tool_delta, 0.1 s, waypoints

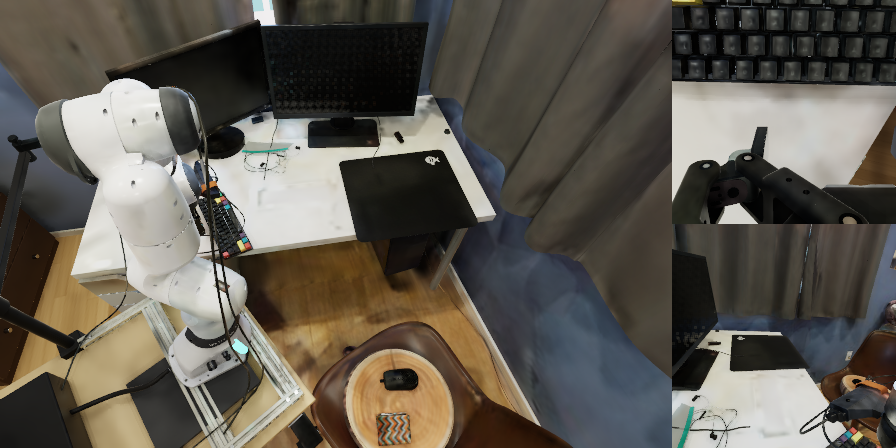R -462 963 682, -1 100 1, 52 1 -85, 88. Camera 1039, 0 81 58, 100 0 0

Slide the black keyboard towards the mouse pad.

R500487499498500501499
